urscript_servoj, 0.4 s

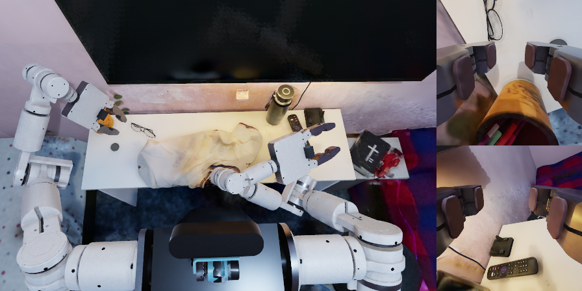R joints -64 104 28 -100 94 -136 -92, 408 -452 270, 42 -87 -25, -81 -24 -54, 82. L joints -141 -60 120 -90 -61 111 86, 575 440 76, 6 -24 -97, -84 51 -18, 56. Camera 41 -1 1181, 36 -2 -93, -3 -100 0
servoj([-1.1233, 1.8179, 0.4933, -1.7513, 1.6395, -2.3782, -1.6127]) # right
rq_move(48) # right
servoj([-2.4560, -1.0437, 2.0909, -1.5644, -1.0678, 1.9307, 1.5076]) # left
rq_move(114) # left

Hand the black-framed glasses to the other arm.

servoj([-1.2523, 1.6512, 0.2083, -1.6038, 1.5529, -2.2814, -1.3478]) # right
rq_move(76) # right
servoj([-2.4090, -1.1346, 2.1435, -1.6676, -0.9756, 1.9113, 1.2012]) # left
rq_move(115) # left
